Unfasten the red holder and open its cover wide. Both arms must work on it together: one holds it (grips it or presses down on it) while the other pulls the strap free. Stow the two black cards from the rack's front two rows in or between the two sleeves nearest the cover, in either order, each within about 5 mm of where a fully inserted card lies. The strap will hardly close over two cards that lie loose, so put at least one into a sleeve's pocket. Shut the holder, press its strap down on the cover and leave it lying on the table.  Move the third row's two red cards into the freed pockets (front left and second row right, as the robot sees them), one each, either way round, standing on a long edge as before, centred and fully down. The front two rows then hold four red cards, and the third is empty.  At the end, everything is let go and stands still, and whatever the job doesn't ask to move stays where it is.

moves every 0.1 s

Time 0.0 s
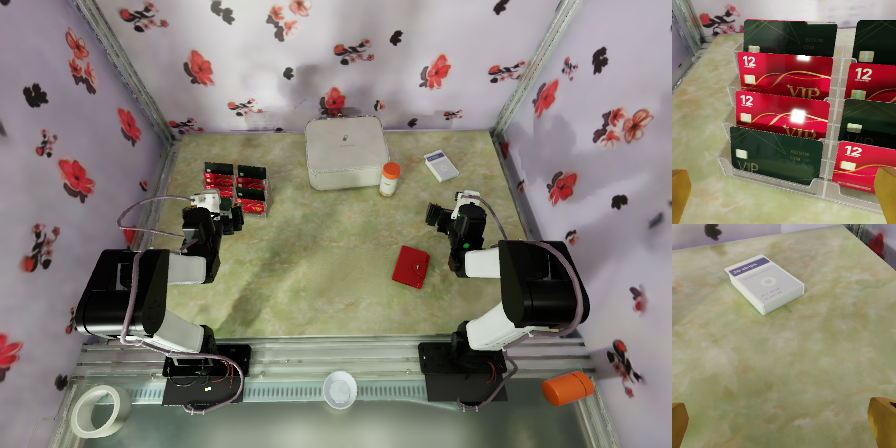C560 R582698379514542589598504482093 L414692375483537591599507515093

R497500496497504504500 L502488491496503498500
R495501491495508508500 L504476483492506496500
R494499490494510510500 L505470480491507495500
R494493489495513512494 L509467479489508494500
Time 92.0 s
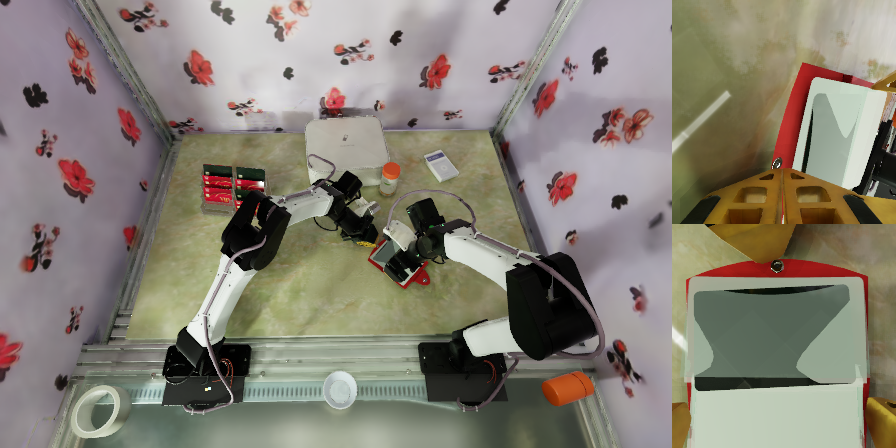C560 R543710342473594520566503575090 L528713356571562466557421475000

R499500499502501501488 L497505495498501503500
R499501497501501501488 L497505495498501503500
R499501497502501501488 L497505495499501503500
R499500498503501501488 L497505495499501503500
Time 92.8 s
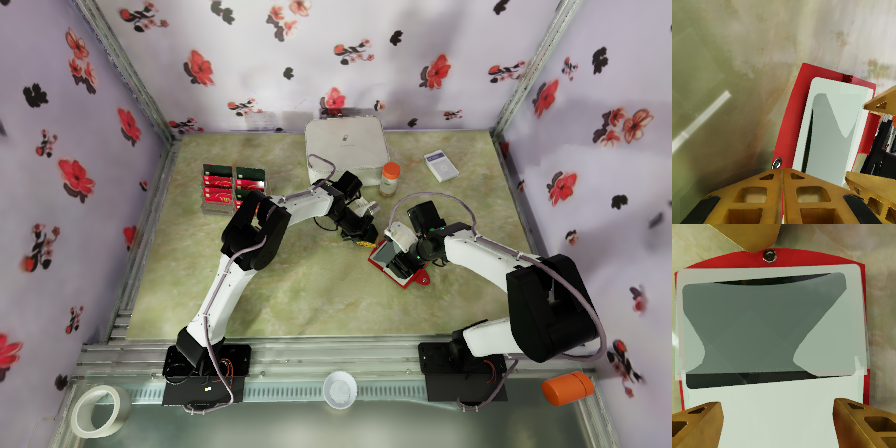C560 R544711341475594521568502573054 L528713356571562466557421475000

R496501498502500502488 L497505495498501503500
R495502497502499502488 L497505495499501503500
R493502498502499502493 L497505495499501503500
R492501498 L497505495499501503500
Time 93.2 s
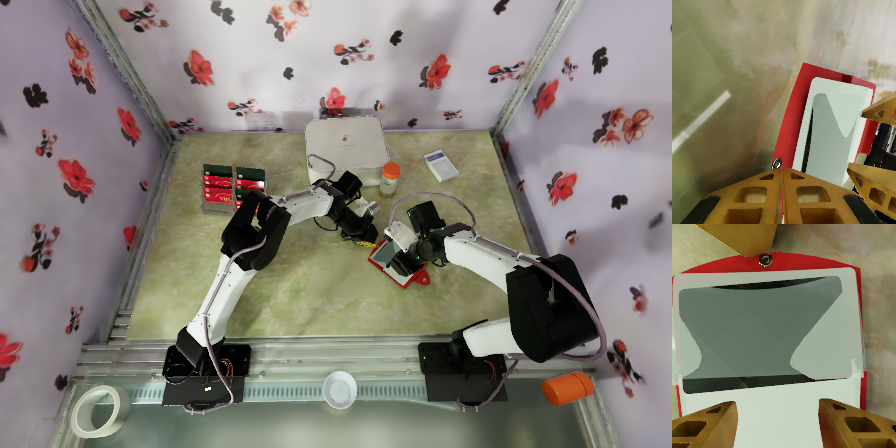C560 R543711342475594523569501572041 L528713356571562466557421475000

R491501499 L497505495499501503500
R490501501 L497505495499501503500
R490501503 L497505495498501503500
R490501505 L497505495499501503500
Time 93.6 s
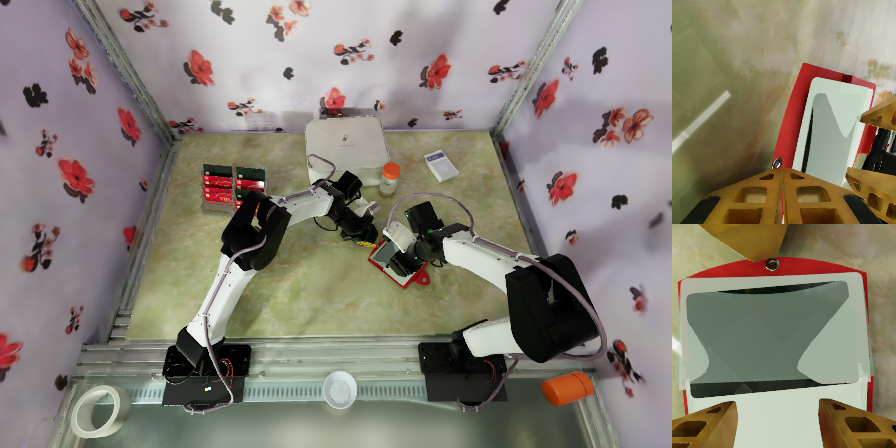C560 R542711342474594523569501572041 L528713356571562466557421475000

R489501506 L497505495499501503500
R487501508 L497505495498501503500
R487501508 L497505495499501503500
R487501508 L497505495499501503500
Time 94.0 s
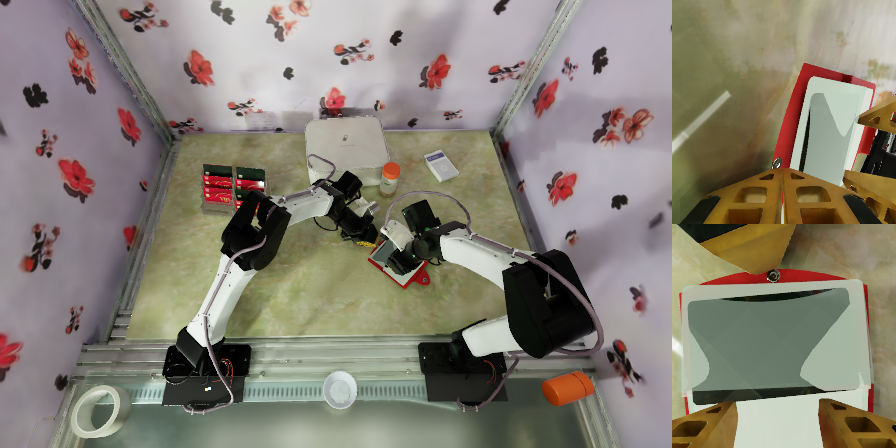C560 R541711343475594523569501572041 L528713356571562466557421475000

R489501507 L497505495498501503500
R490501506 L498505495499501503500
R491501505 L497505495498501503500
R492501505 L497505495498501503500
R492501505 L497505495499501503500
R491501505 L497505495498501503500
R491501504 L497505495498501503500
R492501505 L497505495499501503500
R495500503503498503500 L497505495498501503500
R498500501504498504500 L497505495498501503500
R500499500504498504500 L497505495499501503500
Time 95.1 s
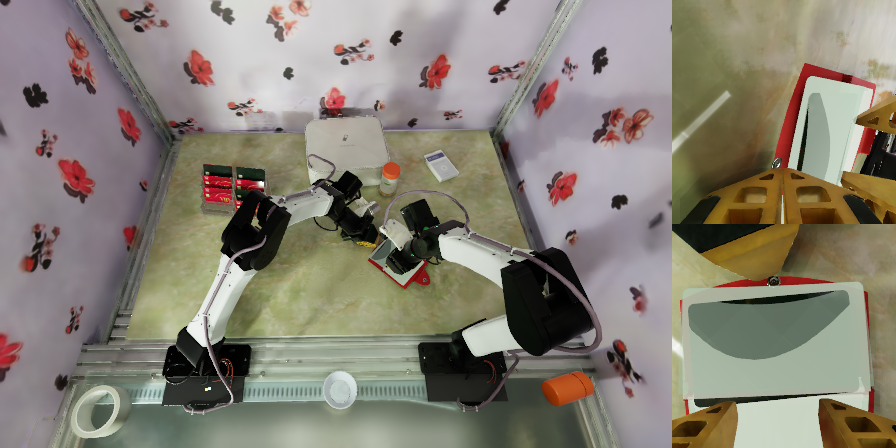C560 R541711343474594523569501572041 L528713356571562466557421475000

R500500497503498504500 L498505495499501503500
R502500496502498503500 L497505495499501503500
R503501494500498501500 L497505495498501503500
R504501493499497499500 L497505495499501503500
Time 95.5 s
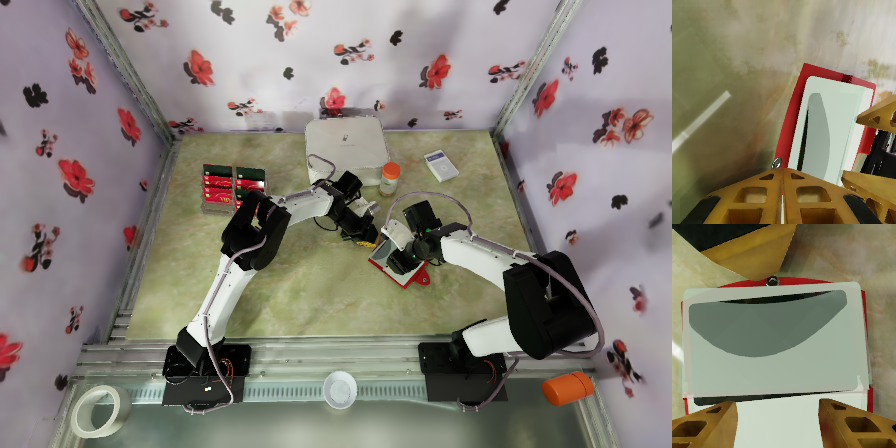C560 R541711343473593524569502572041 L528713356571562466557421475000

R504501493496497496500 L497505495499501503500
R504501494493498492500 L497505495498501503500
R503500495490498490500 L497505495498501503500
R503500496489498488500 L497505495499501503500
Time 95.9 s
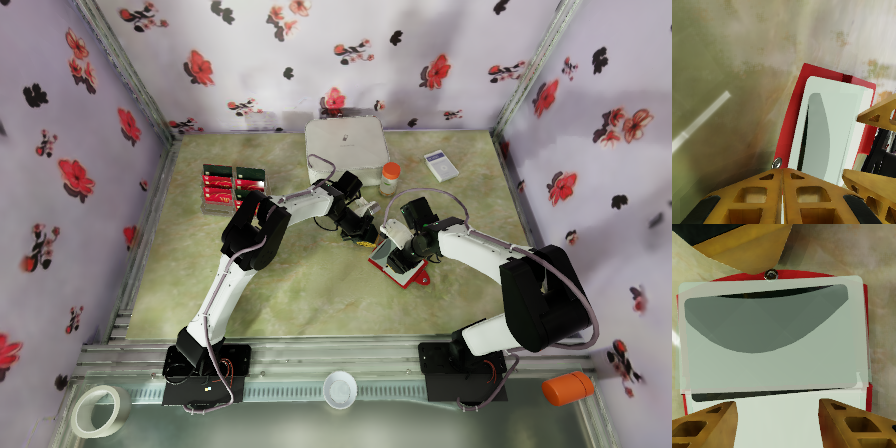C560 R541711343477596518569502572041 L528713356571562466557421475000

R502500495489498487500 L497505495499501503500
R503500495489499487500 L497505495498501503500
R503500495492499490500 L497505495498501503500
R503499495495500494500 L497505495499501503500
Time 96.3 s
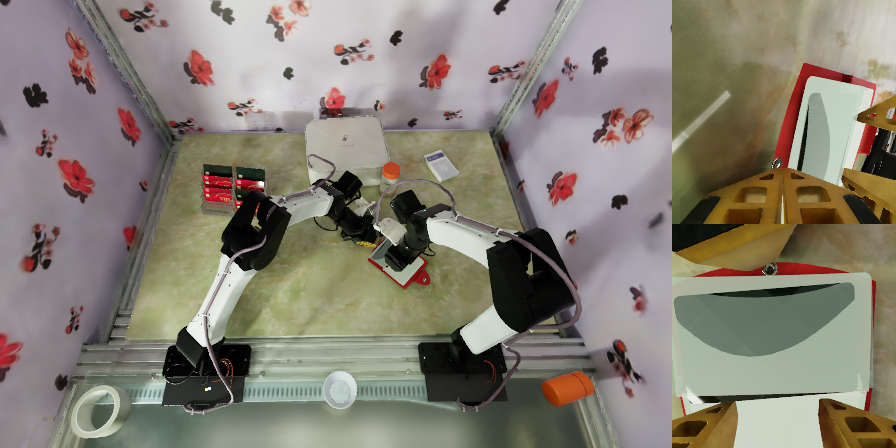C560 R542712343487599510568502573041 L528713356571562466557421475000

R502499494497500496500 L497505495499501503500
R501499495498500497500 L497505495499501503500
R501499496498499498500 L497505495498501503500
R500499496 L497505495498501503500
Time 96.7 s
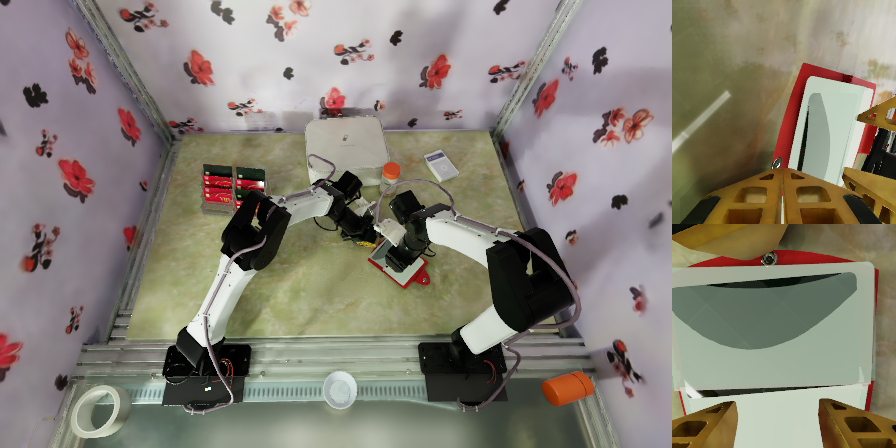C560 R542712342489599509569501573041 L528713356571562466557421475000

R500499498 L497505495499501503500
L497505495499501503500
R498499501 L497505495498501503500
R498499502 L497505495498501503500
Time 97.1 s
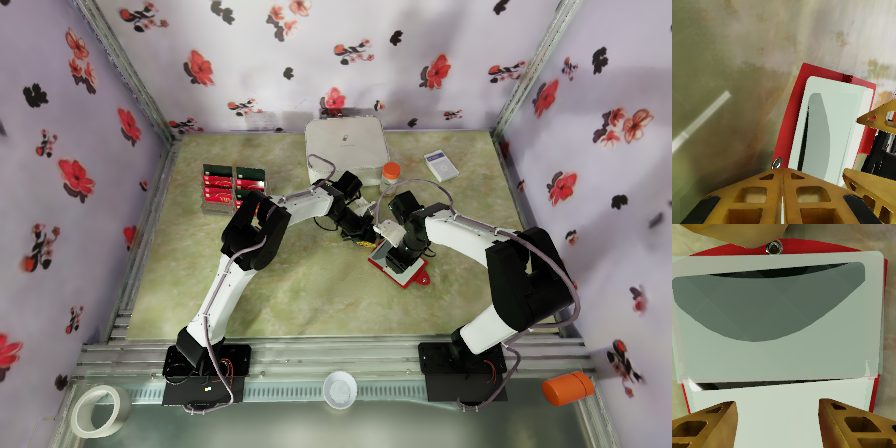C560 R542712341490599507568502573041 L528713356571562466557421475000

R498499502 L497505495498501503500
R499499502 L497505495498501503500
R499499502 L497505495499501503500
R499499502 L497505495499501503500
R499499502 L497505495498501503500
R499499502 L497505495498501503500
R499499502 L497505495499501503500
R499500502 L497505495499501503500
R499500502 L497505495498501503500
L497505495498501503500
L497505495498501503500
L497505495499501503500
L497505495499501503500
L497505495498501503500
R499501502 L498505495498501503500
R498501503 L497505495498501503500
R496501504 L497505495499501503500
R495501505 L497505495499501503500
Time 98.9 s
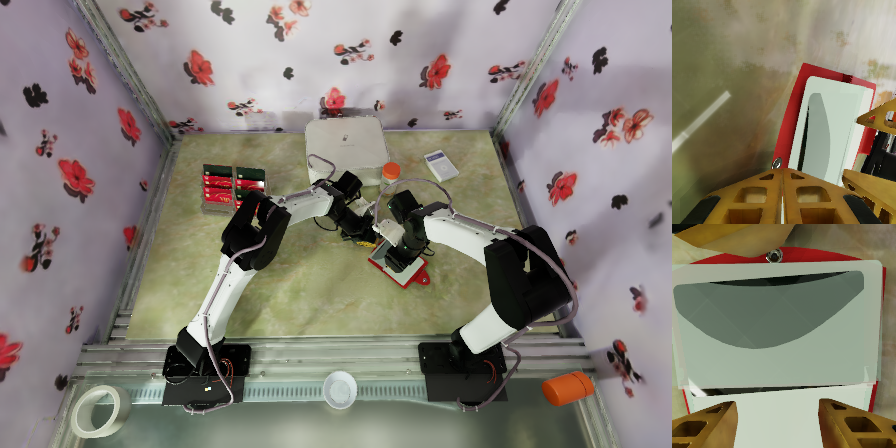C560 R542712342490599507568502573041 L528713356571562466557421475000

R495501504 L497505495499501503500
R495501504 L498505495498501503500
R495501504 L497505495498501503500
R494501505 L497505495499501503500
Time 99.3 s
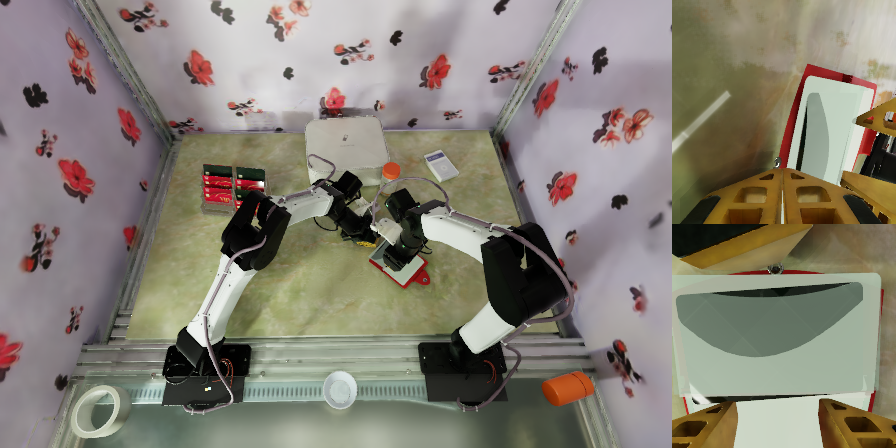C560 R541712343491599506567501574041 L528713356571562466557421475000

R493501507 L497505495499501503500
R493501506 L497505495498501503500
R493501506 L497505495498501503500
R493501506502502502500 L497505495499501503500
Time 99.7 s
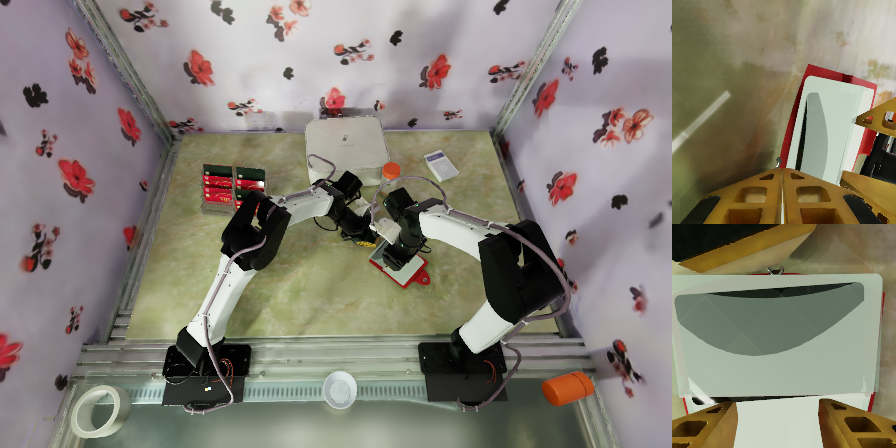C560 R541712343493600505567501574041 L528713356571562466557421475000

R493501506502502502500 L497505495498501503500
R493501506502502503500 L497505495498501503500
R493501506502502503500 L497505495499501503500
R493501506502501503500 L498505495499501503500
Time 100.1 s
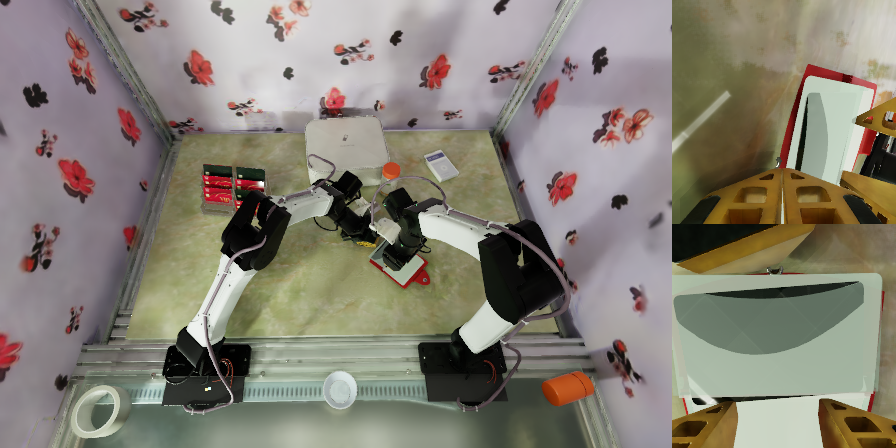C560 R541712343493600505567501574041 L528713356571562466557421475000

R493500506502501503500 L497505495498501503500
R496500504502501503508 L497505495498501503500
R498500501502501503508 L497505495498501503500
R500500498502501504513 L498505495499501503500
R501500495502501505509 L497505495498501503500
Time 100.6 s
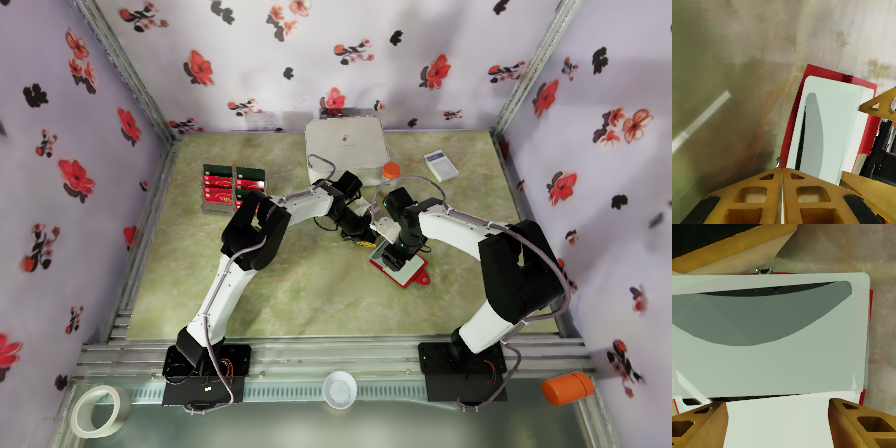C560 R542712344495600507568499574051 L528713356571562466557421475000

R500500494501501506506 L497505495498501503500
R499500492502500508509 L497505495499501503500
R500500492503499510509 L497505495499501503500
R498499492506498513512 L497505495498501503500
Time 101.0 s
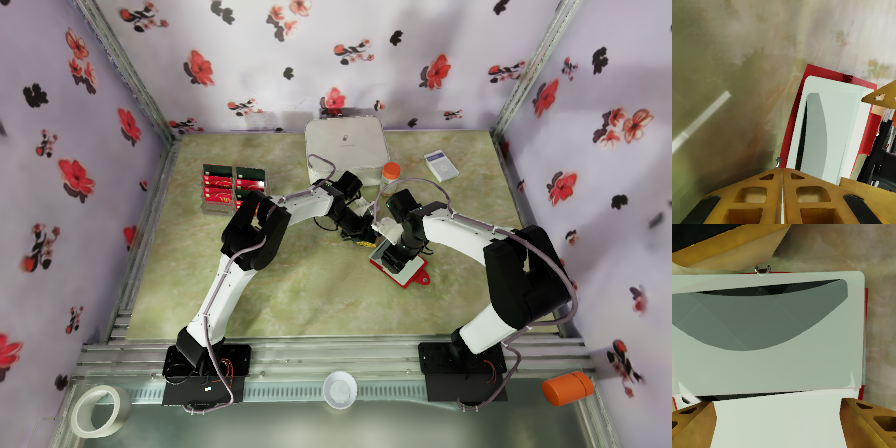C560 R542711344492599510568498573063 L528713356571562466557421475000

R498499494508497515508 L497505495498501503500
R498499495509496515511 L497505495498501503500
R498498497509495515508 L497505495498501503500
R498498498510495515512 L497505495499501503500
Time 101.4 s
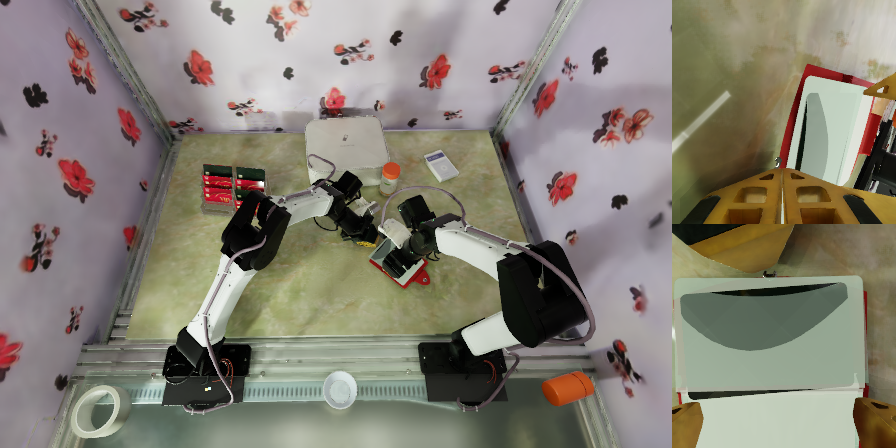C560 R542711343479596518568501574077 L528713356571562466557421475000

R497497498510495515508 L497505495499501503500
R497497498511495515511 L497505495498501503500
R497497498511494515508 L497505495498501503500
R497497498508495512500 L497505495498501503500
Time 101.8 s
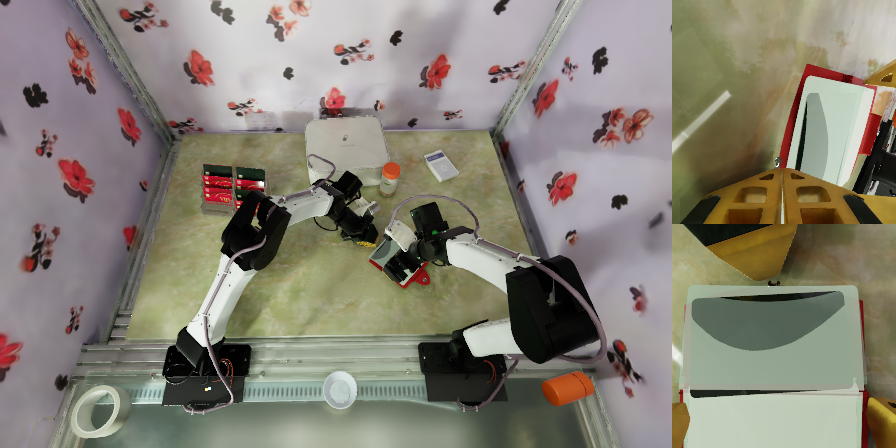C560 R541711344466590527566503576092 L528713356571562466557421475000

R497496498506496508500 L497505495499501503500
R495497499504496505500 L497505495499501503500
R496499498503497504500 L497505495498501503500
R496501497502498503500 L497505495498501503500
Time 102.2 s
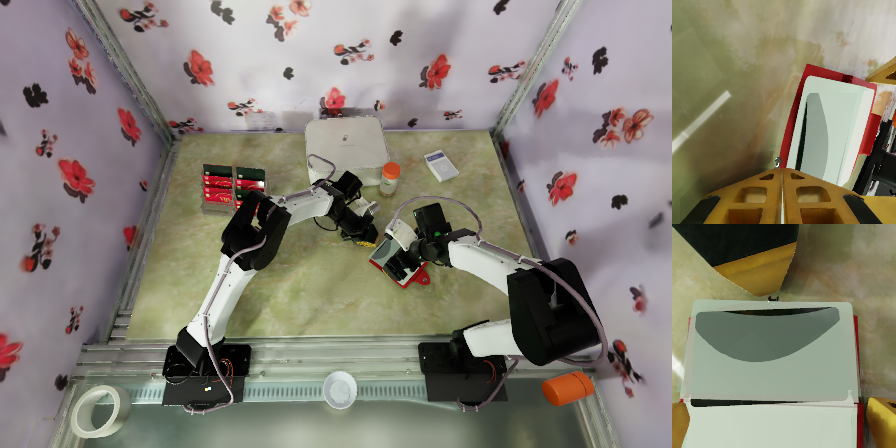C560 R540710345462588529564502576092 L528713356571562466557421475000

R495502497501498503500 L497505495499501503500
R497503496500498502500 L497505495499501503500
R498503494 L497505495498501503500
R498504493 L497505495498501503500
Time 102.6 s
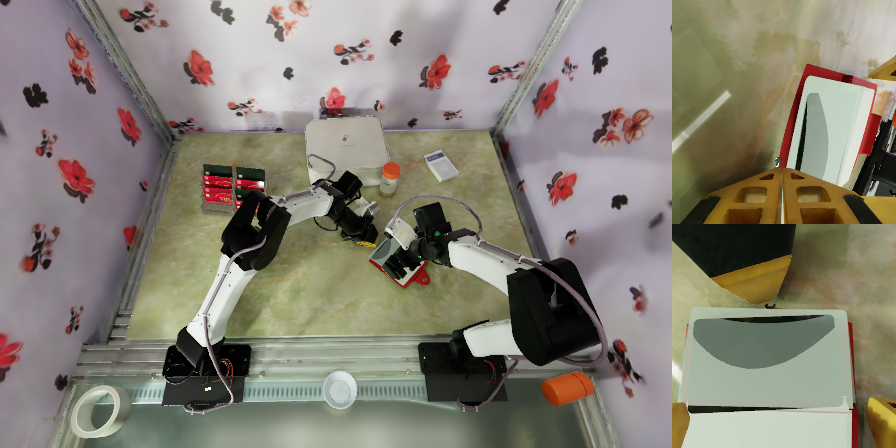C560 R540710346462587531564501576092 L528713356571562466557421475000

R498504493 L497505495498501503500
R498504493 L497505495499501503500
R499504494 L498505495499501503500
R499504493 L497505495498501503500
R499503494 L497505495498501503500
R500502496 L497505495499501503500
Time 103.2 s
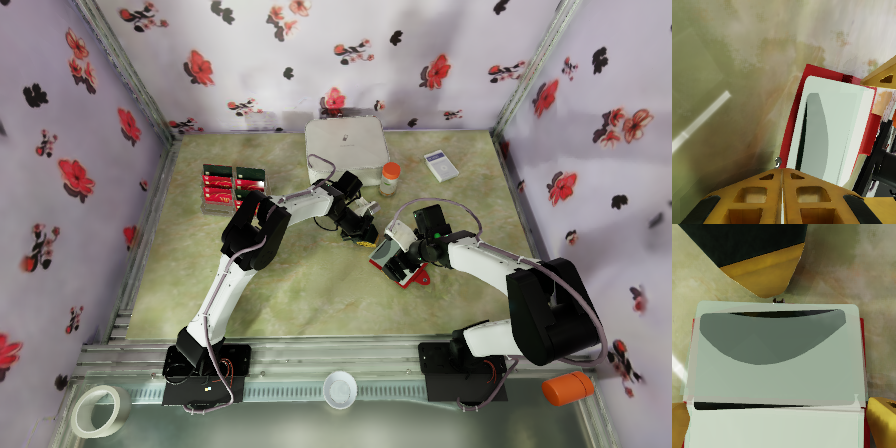C560 R540711345461587529564503577092 L528713356571562466557421475000

L497505495499501503500
L498505495498501503500
L497505495498501503500
L497505495499501503500
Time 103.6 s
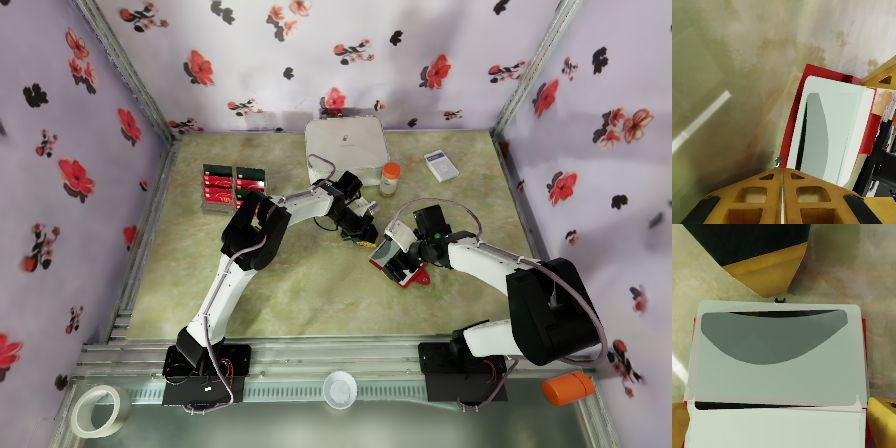C560 R540711345461587529563503577092 L528713356571562466557421475000

R499499500 L497505495499501503500
R498500501 L497505495498501503500
R496500502 L497505495498501503500
R495500502 L497505495498501503500
R495500503 L497505495499501503500
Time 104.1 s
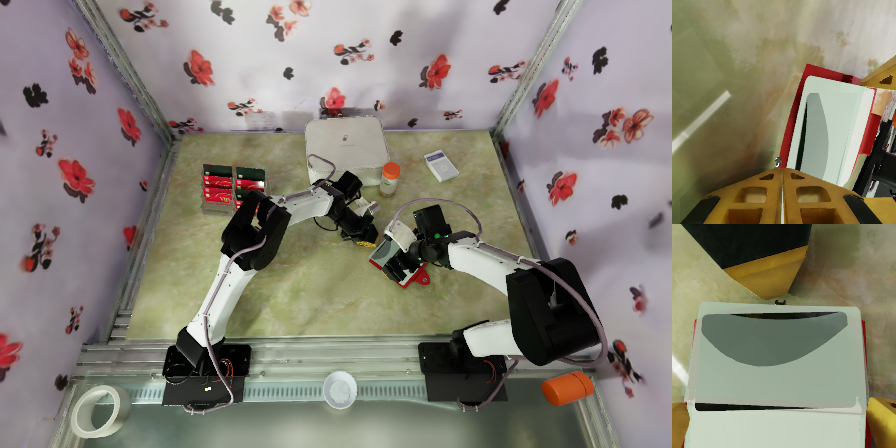C560 R539711345460587530563502578092 L528713356571562466557421475000

R494500503500500501500 L497505495499501503500
R494501503 L497505495498501503500
R495501502 L497505495498501503500
R496502502 L497505495498501503500
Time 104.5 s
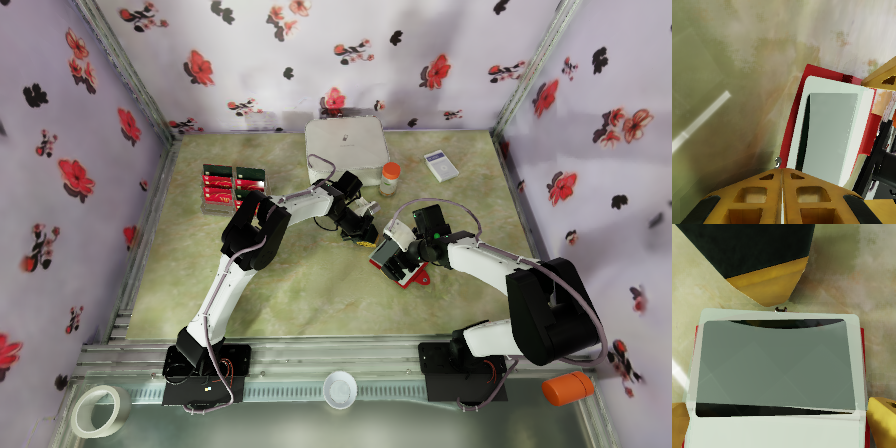C560 R539710345459586530563502578092 L528713356571562466557421475000

R496502501 L497505495498501503500
R497502501 L497505495498501503500
R498502500 L497505495498501503500
R499502498 L497505495499501503500
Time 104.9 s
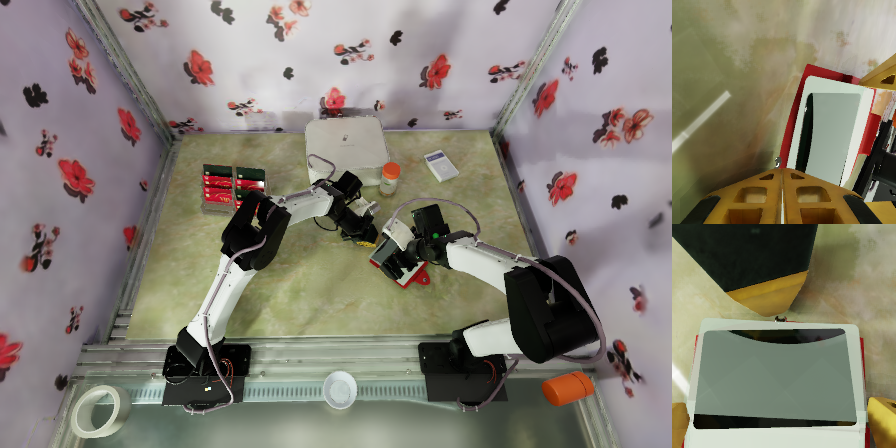C560 R538710346459585531562502578092 L528713356571562466557421475000

R501502497 L497505495498501503500
R501502497 L497505495498501503500
R501502497 L497505495498501503500
R501501498 L497505495498501503500
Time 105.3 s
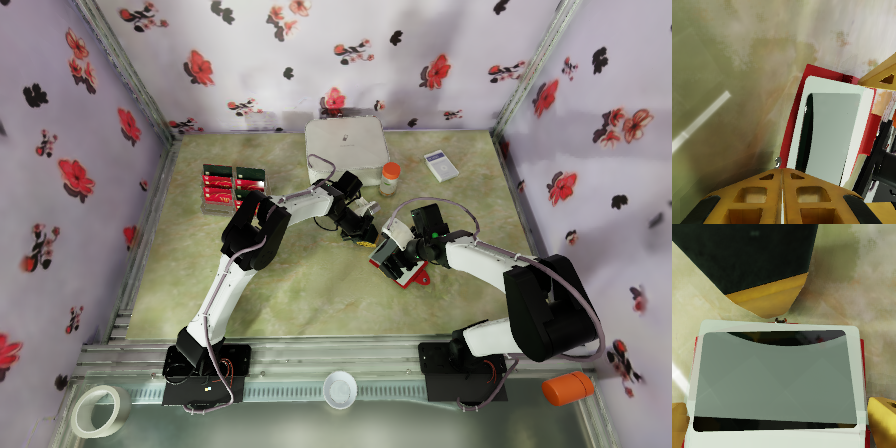C560 R537711346459586531563502578092 L528713356571562466557421475000

R501501498 L498505495499501503500
R501501498 L497505495498501503500
R501501498 L497505495498501503500
R501501498 L497505495498501503500
R501501498 L497505495499501503500
R501501498 L497505495498501503500
R501501498 L497505495498501503500
R501501498 L497505495498501503500
R501501498 L497505495498501503500
L498505495498501503500
L497505495499501503500
L497505495499501503500
L497505495498501503500
L497505495498501503500
R501501499500500499494 L498505495498501503500
R501501499500500499494 L498505495499501503500
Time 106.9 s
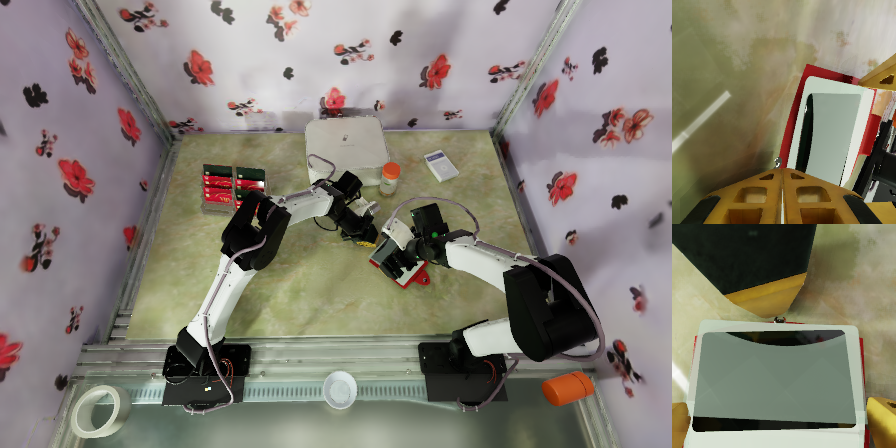C560 R537710346459586531563502578091 L528713356571562466557421475000

R500501498500500499488 L497505495498501503500
R500501499500499500488 L497505495498501503500
R500501499500499500488 L497505495498501503500
R501501499500500500488 L497505495499501503500
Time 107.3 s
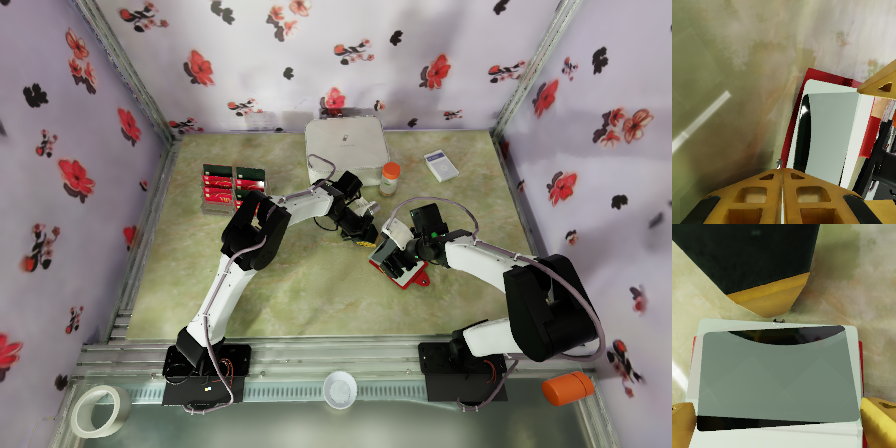C560 R537711346459586531563502578084 L528713356571562466557421475000

R501501499500500500494 L497505495498501503500
R501501499500500500494 L497505495499501503500
R501501499500500500494 L497505495499501503500
R501501499500500500504 L497505495498501503500
L497505495498501503500
L498505495498501503500
L497505495498501503500
L497505495499501503500
L497505495498501503500
L497505495498501503500
R502501498500501500500 L498505495499501503500
R503501497500503500500 L497505495498501503500
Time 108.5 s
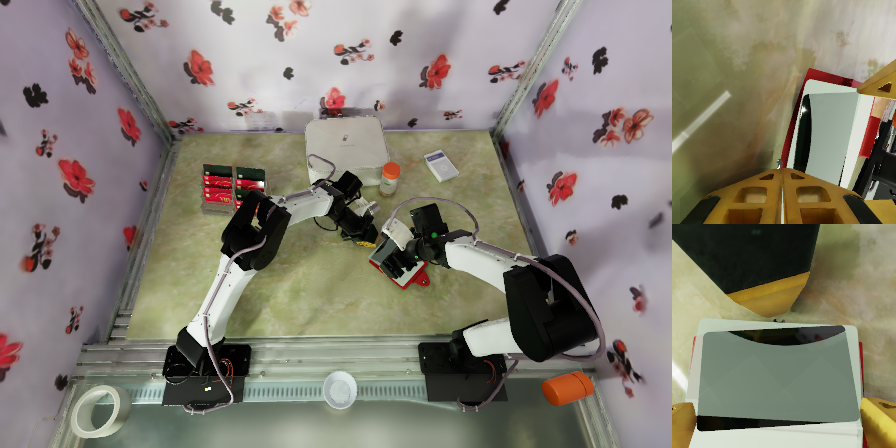C560 R537711346459586531563502578084 L528713356571562466557421475000

R504501496500505500500 L497505495498501503500
R505501494499506500500 L497505495498501503500
R505501494499508499500 L497505495499501503500
R505502494499509499500 L497505495498501503500
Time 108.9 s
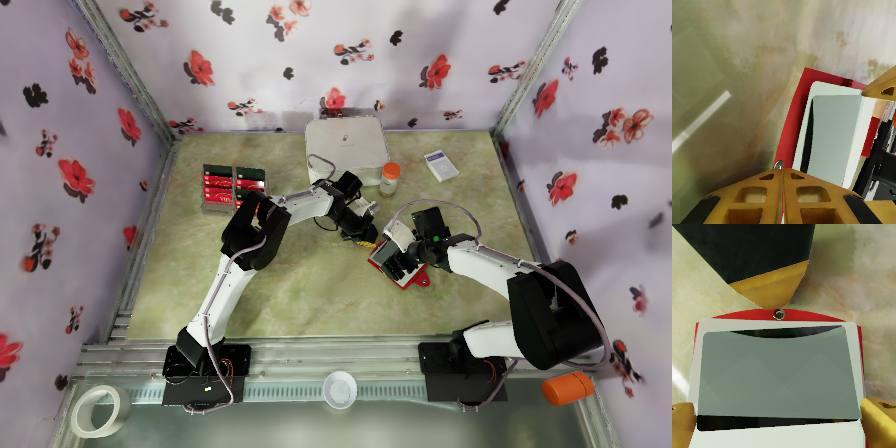C560 R538710345460586533566502575084 L528713356571562466557421475000

R504502496499508499500 L497505495498501503500
R503501499499506499500 L498505495499501503500
R503501500499505499500 L498505495499501503500
R503501500499504499500 L497505495498501503500
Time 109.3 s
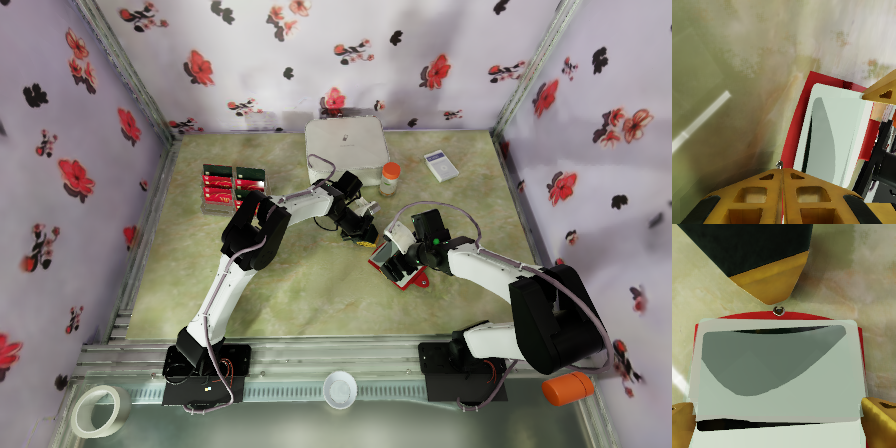C560 R538711344460585534567502574084 L528713356571562466557421475000

R503501500499504499500 L497505495498501503500
R503501500499504499500 L497505495498501503500
R503501500499503499500 L497505495498501503500
R503501500 L497505495498501503500
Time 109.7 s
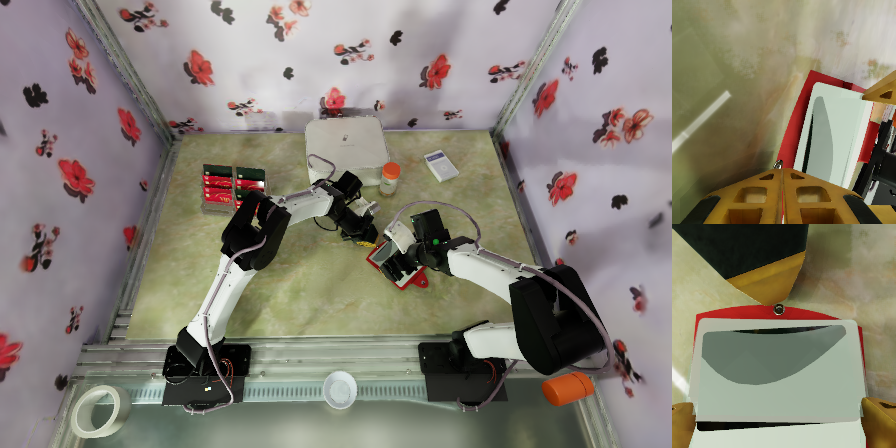C560 R538710344461586534569503572084 L528713356571562466557421475000

R503501500 L497505495498501503500
R502501500 L497505495498501503500
R502501500 L497505495498501503500
R502501500 L497505495498501503500
R502501500 L498505495499501503500
R502501500 L497505495498501503500
L497505495498501503500
R501499500 L496505494498501503500
R501498499 L495505493498501503500
R501498499 L494505492498501503500
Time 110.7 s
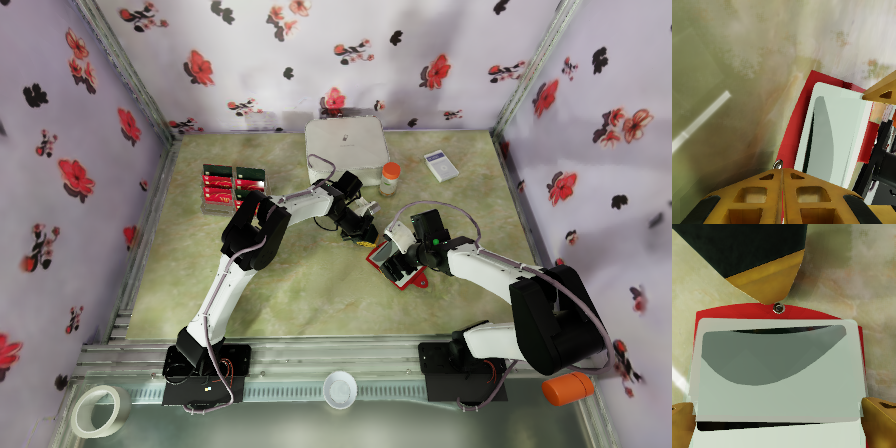C560 R538710344461586534569503572084 L528713356571562466557421475000

R501498500 L493505491498501503500
R500498500 L492505490498501503500
R500498501 L491505489498501503500
R500498501 L491506489498501503500
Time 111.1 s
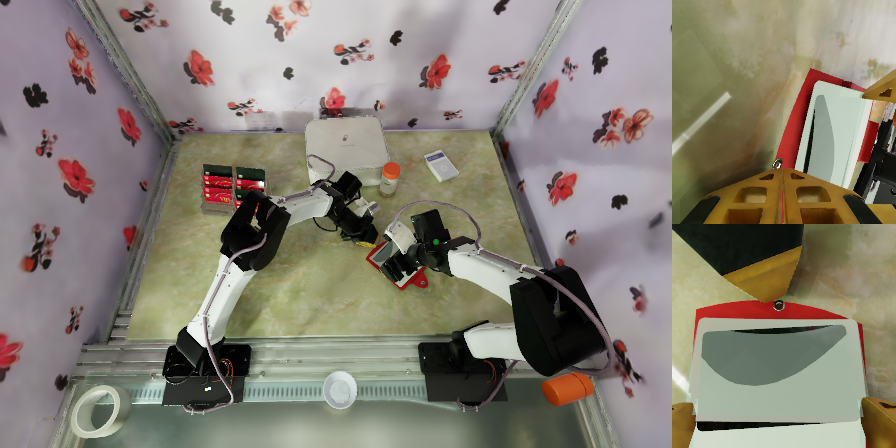C560 R539710344462586534570503572084 L528713356571562467556421475000

R500498501 L491506490498501503500
R500498501 L492506491497500504500
R500498501 L492506490497500504500
R500498501 L492506491497500504500
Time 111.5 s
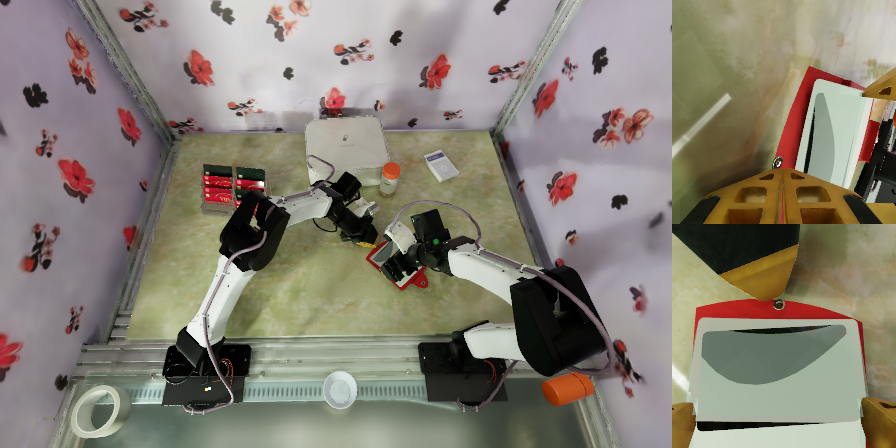C560 R539710344462586533570503572084 L528713356572562467556421474000

R499498501 L492506490497501504500
R499498501 L492506491496500504500
R499498502 L492506491496500504500
R499498502 L492506491496501504500
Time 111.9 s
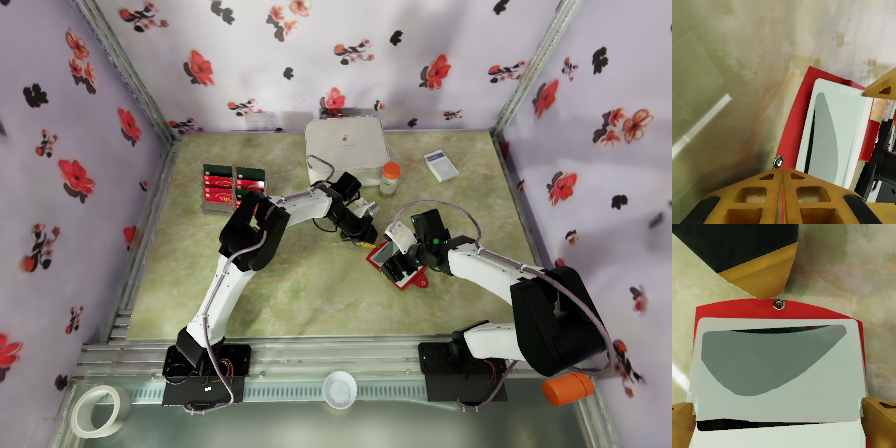C560 R539710344462587533570503572084 L528713356572562468556421474000

R499498502 L492506491496501504500
R498498502 L492506491496500504500
R498498502 L492506491496500504500
R498499502 L492506491496501504500
R499499502 L492506490496501504500
R499498502 L492506491496500504500
R499499502 L492506491496500504500
R498498502 L492506491496501504500
R498498502 L492506491496501504500
R499499502 L492506491496500504500
R499499502 L492506491496501504500
R499499502 L492506490496501504500
R499499502 L492506491496500504500
R499499502 L492506491496500504500
R499499502 L492506491496501504500
R499499502 L492506491496501504500
R501499501 L494506493496500504500
R502498499 L497506495496500504500
R502498498 L498506496496501504500
R503498496 L498506496496501504500
R504498495 L497506496497500504500
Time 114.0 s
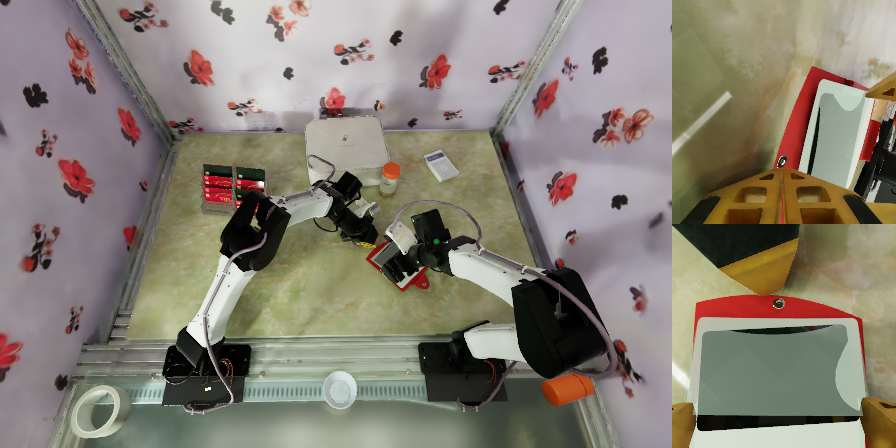C560 R539710343463587532570503571084 L528713355571562467557422475000

R506499494 L497505497497500503500
R506500494 L497505497498500503500
R505500495 L497505497498500503500
R502500496 L497505497498500503500
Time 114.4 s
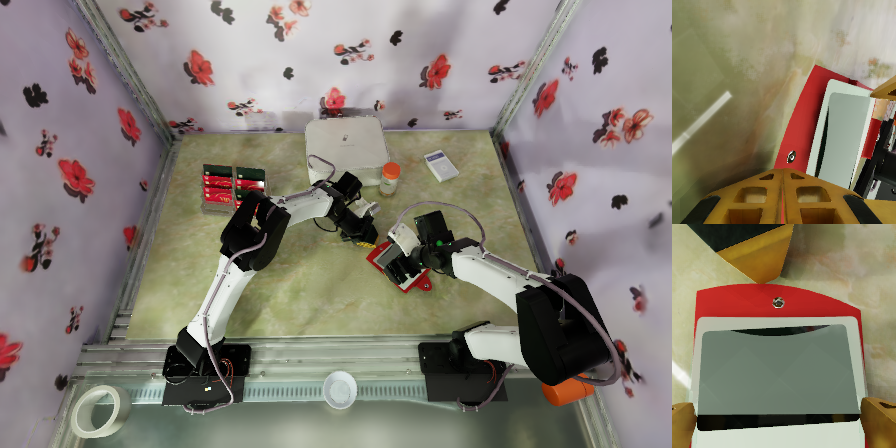C560 R541710342464587533571503571084 L528713355571562467557422475000

R501500497 L497505497498500503500
R500501498 L497505497498500503500
L497505497498500503500
L497505497498500503500
